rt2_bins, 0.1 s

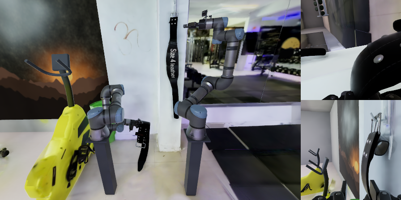R 419 -339 1479, 30 96 0, 96 -30 -1, 39. L 449 75 481, 20 -94 -28, 9 30 -95, 12. Camera -843 -76 1275, 93 5 -35, 4 -100 -4

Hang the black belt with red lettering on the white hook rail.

0 128 128 128 128 128 128 139 127 124 147 126 140 129 254
